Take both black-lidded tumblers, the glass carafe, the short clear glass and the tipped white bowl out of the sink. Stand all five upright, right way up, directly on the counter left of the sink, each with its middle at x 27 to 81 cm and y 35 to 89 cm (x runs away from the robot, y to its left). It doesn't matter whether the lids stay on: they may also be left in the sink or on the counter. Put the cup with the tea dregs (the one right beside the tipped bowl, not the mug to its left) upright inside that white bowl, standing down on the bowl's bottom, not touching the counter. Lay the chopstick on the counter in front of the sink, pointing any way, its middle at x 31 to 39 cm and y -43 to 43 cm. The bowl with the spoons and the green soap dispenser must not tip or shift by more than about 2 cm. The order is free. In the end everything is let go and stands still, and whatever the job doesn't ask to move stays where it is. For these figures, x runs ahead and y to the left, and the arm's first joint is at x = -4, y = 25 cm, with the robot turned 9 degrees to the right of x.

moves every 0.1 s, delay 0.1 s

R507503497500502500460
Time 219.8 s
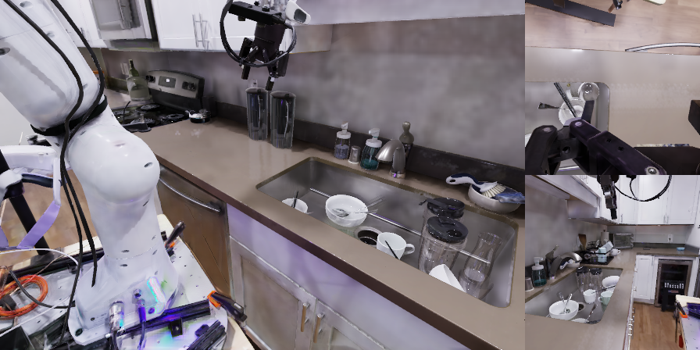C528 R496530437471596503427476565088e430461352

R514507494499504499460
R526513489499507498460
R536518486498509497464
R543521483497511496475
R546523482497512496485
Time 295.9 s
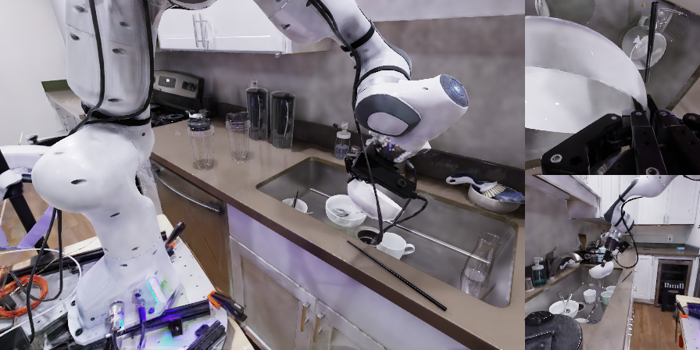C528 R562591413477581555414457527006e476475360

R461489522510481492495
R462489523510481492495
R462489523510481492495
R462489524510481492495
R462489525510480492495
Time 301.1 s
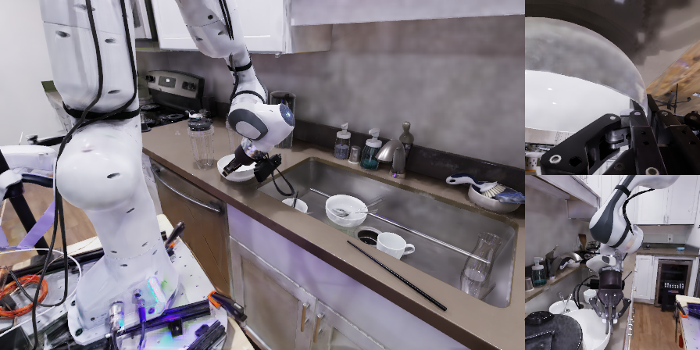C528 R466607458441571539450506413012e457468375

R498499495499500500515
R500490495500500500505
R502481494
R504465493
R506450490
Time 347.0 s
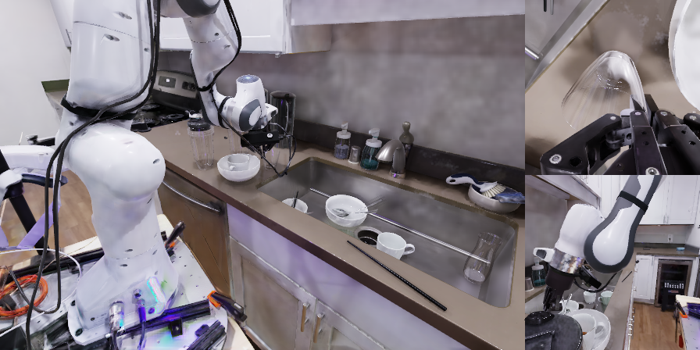C528 R501606494512592538401512502007e458476393

R513504520503505500493
R512504518503504500493
R510504514502503500493
R507504508
R503504503
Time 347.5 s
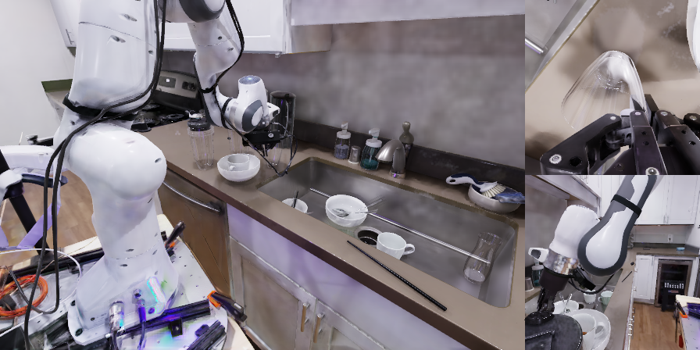C528 R504606499514590540401512507007e459477395

R500504499
R498504496
R497504495
R497504495
R498503497499500500523
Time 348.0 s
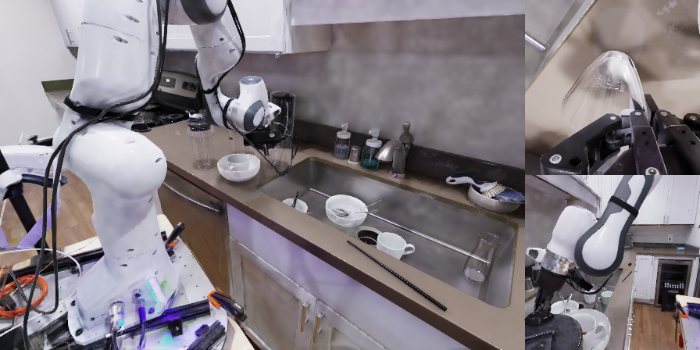C528 R505606500514590541401513507007e460478396

R499501498500500500523
R499500498500500500522
R501494500501499499512
R500481498
R499471494
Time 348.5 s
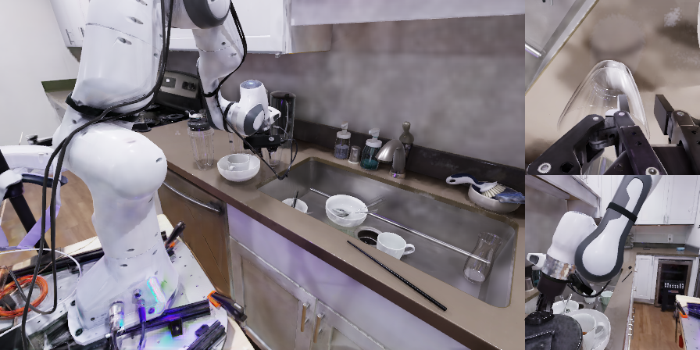C528 R504610500514591539401512507030e460479396

R498458486502500499500
R497446477
R504447464501503499500
R510453452501506498500
R517467446501508498500
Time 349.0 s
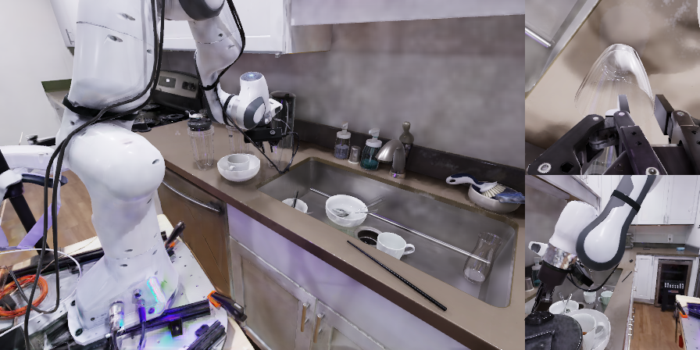C528 R508600497516589542401513511030e459476392

R520478445501510498500
R524484447502511498500
R527487449504512497500
R527487451504512497500
R527487452504512497500
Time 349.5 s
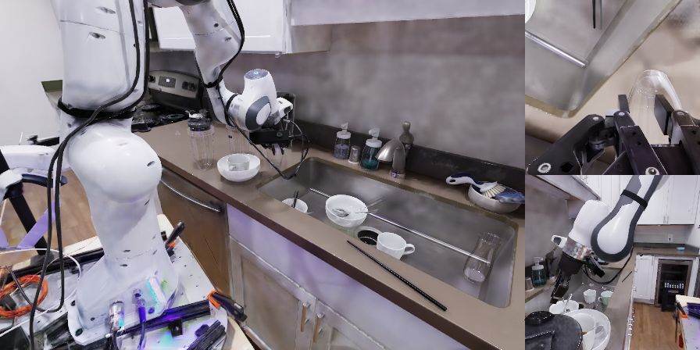C528 R519599482524588541404514525030e458472385

R527486453504513497540
R527485454505513497540
R527485454505513497536
R527486454505513497527
R527486454505513497517
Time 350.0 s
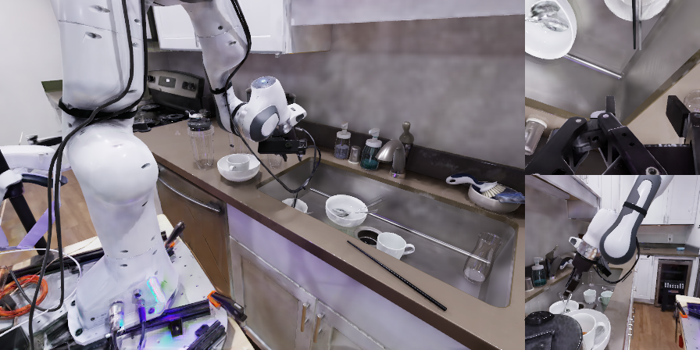C528 R531600469532586541409515539058e460472383

R526486455504513497507
R526487456504513497500
R526488457504512497500
R528489457505512496500
R529491457504513496500
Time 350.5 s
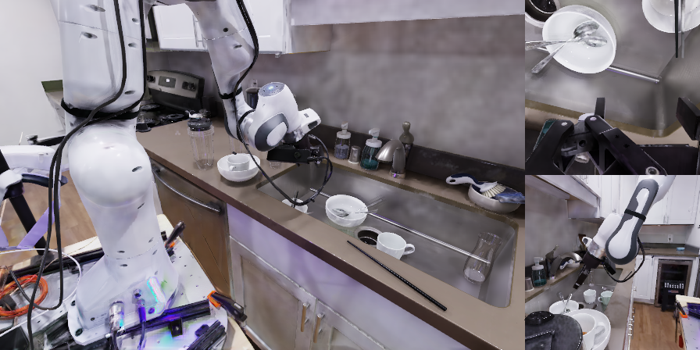C528 R543600455541583539417516553070e463472379

R529492459504512497500
R529493460504512497500
R531493460504512497500
R532493461504512496500
R533493463504512496500
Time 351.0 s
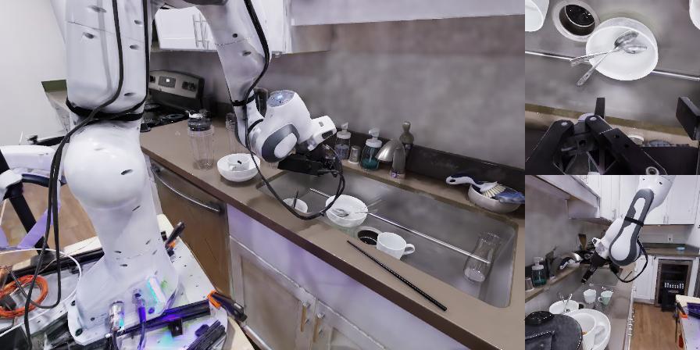C528 R557601439550580535428515568070e469474377

R535493465504512496500
R538494467505512496500
R540494468505512496500
R541495469504512496500
R542495469504512496500
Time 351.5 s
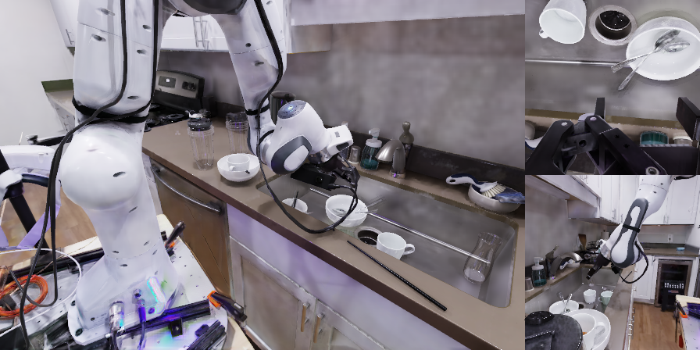C528 R568603428556577531439514578070e475477376

R543495471504512496500
R544495471504513496500
R545496472504513496500
R545496473505513496500
R546497474505513496500
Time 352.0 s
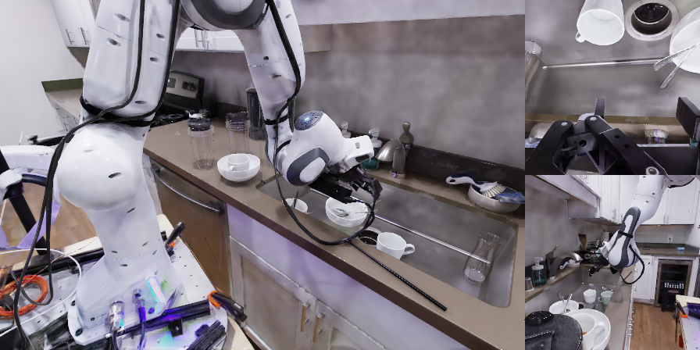C528 R583606417562574525451512586070e482482376

R547497474505513496500
R548497474504513496500
R548497476504513496500
R549498477504513496500
R549498478504513496500
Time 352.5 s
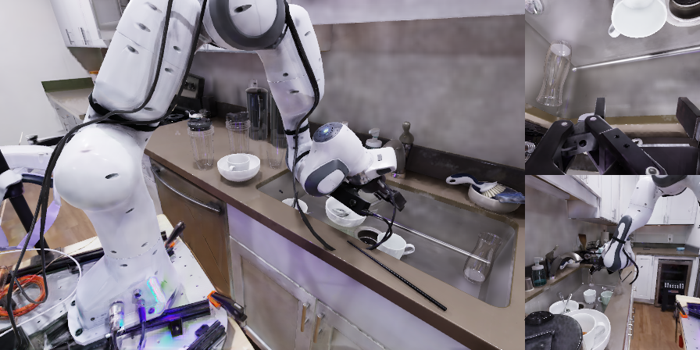C528 R600610407568571517466509594070e491491377

R550499479504513496500
R550499480504513497500
R550500481505512497500
R550500482505512498500
R550501482505513498500
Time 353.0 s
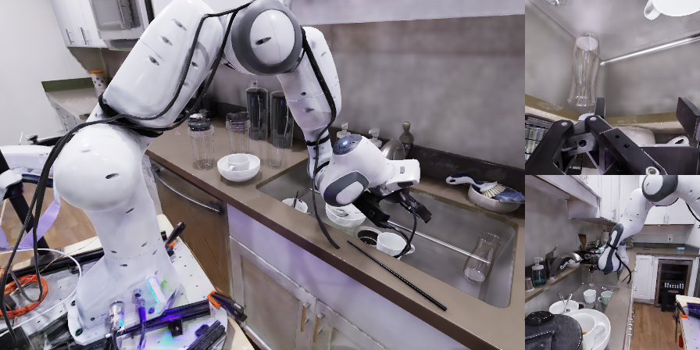C528 R617614400573567510480506598070e498502379

R549500481504513498500
R537496488503509499500
R534496492504508499500
R531495492504508499500
R529494490504508500500
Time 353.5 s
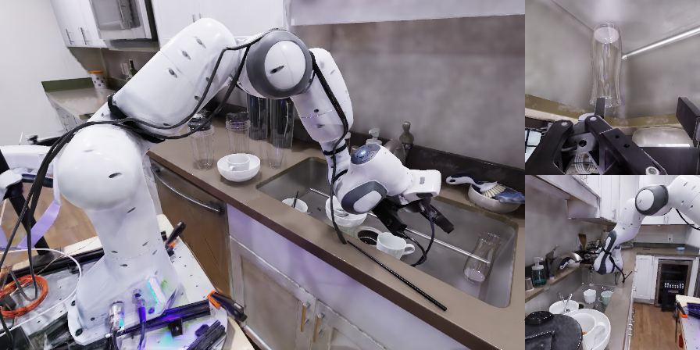C528 R630618394576565504492504600070e502512381

R525493491503507500500
R522492492503506500500
R519491493503505500500
R517491494503505501500
R515491494503505501500
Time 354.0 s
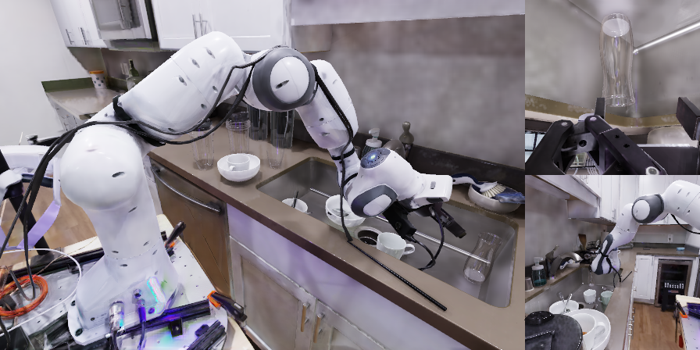C528 R636620392577564501497503600070e504518383

R514490494503505501500
R513490494503505501500
R513491494503505501500
R510490495503504501500
R507490496503503501500
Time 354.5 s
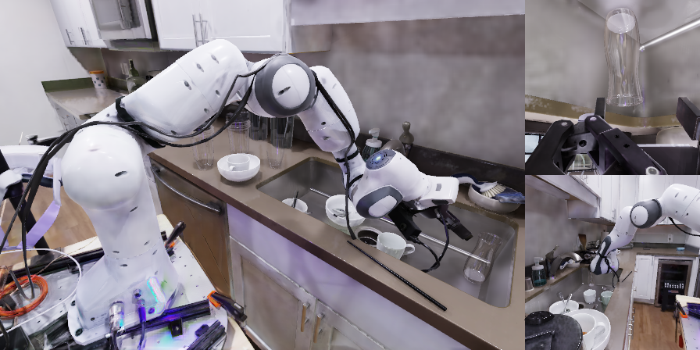C528 R640620391577563499500502600070e505521385

R505489496503503501500
R504488495503502501500
R503488495502502502500
R503487495502502502500
R502489495502502502500
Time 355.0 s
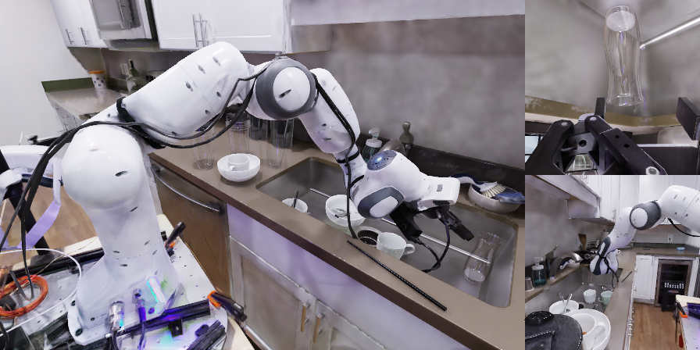C528 R641620391577563499501501600070e505522385

R500490497
R498493498
R497497499
R496500499
R496502499
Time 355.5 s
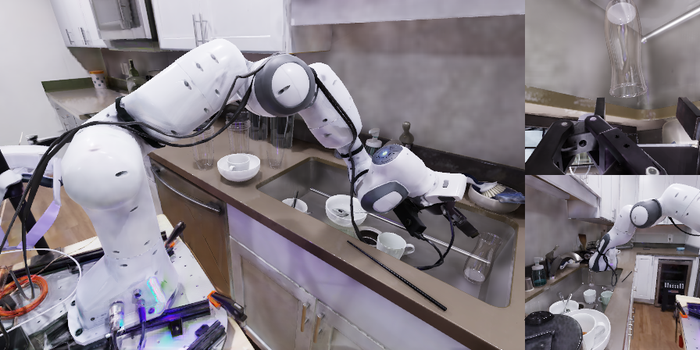C528 R642617390577564498503499600070e505521385

R496503499
R496502500
R497500500
hold
R500498500
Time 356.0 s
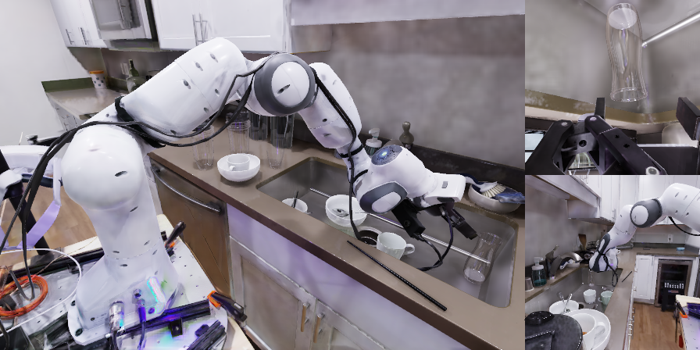C528 R641618390576565498502500600070e505520384

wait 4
R507505500
R513510500
R524519499
R536529500
R544535500
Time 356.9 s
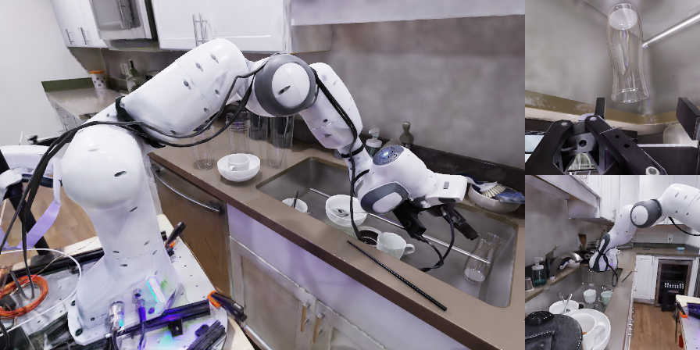C528 R643620389575566498502500600070e505524384

R547536502
R541530505501500497500
R537526509501500496500
R532522511502500497500
R529519512502500497500
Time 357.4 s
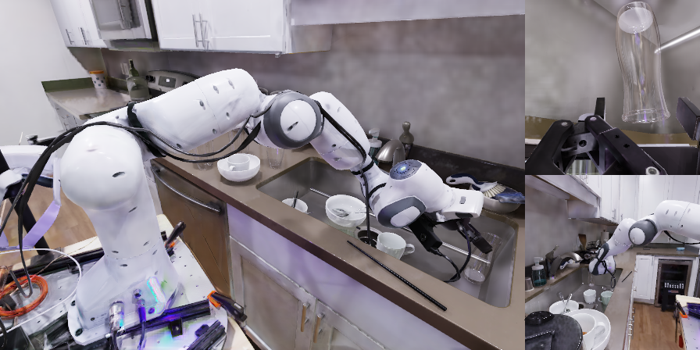C528 R653629386575566497502501600070e509539382

R525517513502500497500
R521515513
R517514514
R515514515
R514513515
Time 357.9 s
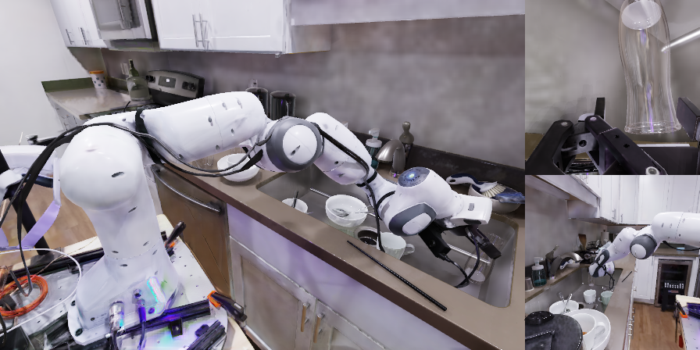C528 R660633385576565497503501600070e509552379

R513513515
R511513516
R507512517
R504511518
R501510519
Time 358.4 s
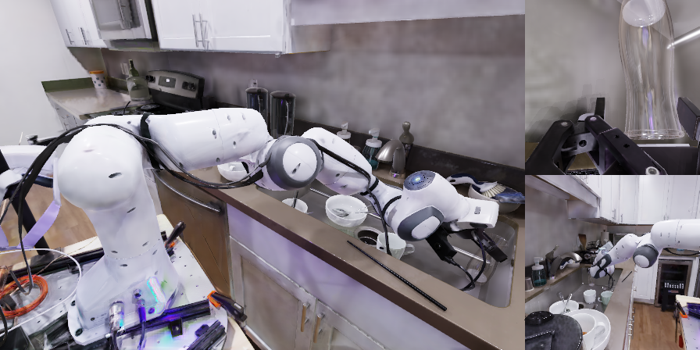C528 R663634384576565497504500600070e509560376

R500508519
R500507518
R499507517
R500505516
R501501515
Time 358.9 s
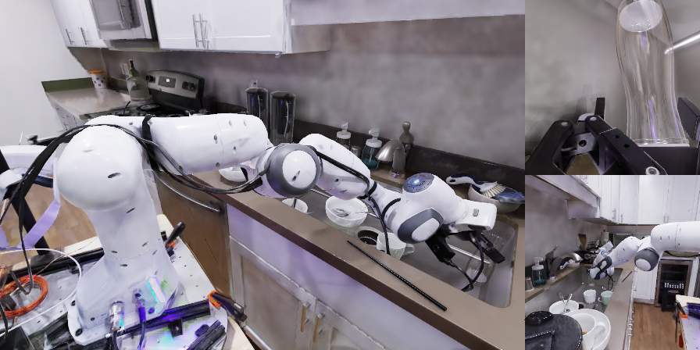C528 R663637386576565497504500600070e508564374

R502496513
R503493509
R502493504
R501495500
R500498498
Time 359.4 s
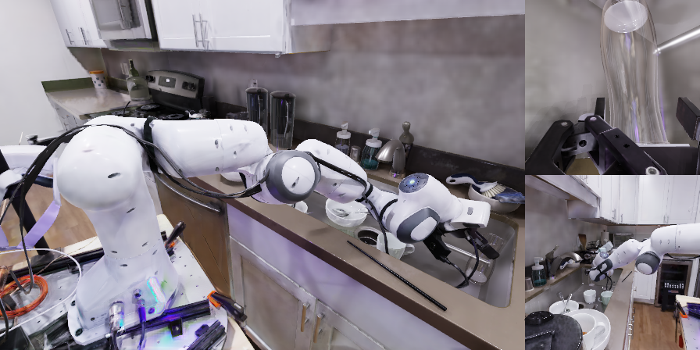C528 R663637390577564499502499600070e508567374

R500499497
R500499497
R500499497
R500499497
R500499498
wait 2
